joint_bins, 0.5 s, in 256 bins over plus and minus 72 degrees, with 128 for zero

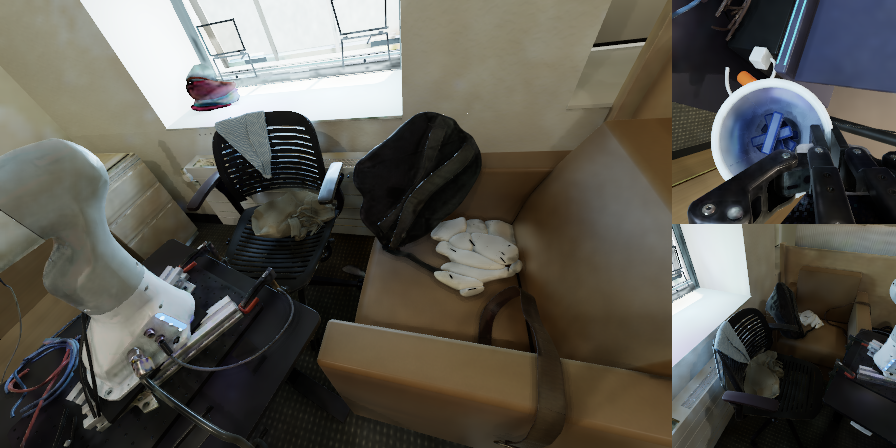R joints 93 -9 2 -151 57 101 -61, -232 293 251, -78 -37 -50, -41 -29 86, 8. Camera 30 -551 533, 51 48 -71, 52 -83 -19

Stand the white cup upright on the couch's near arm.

119 128 126 128 121 131 129 0
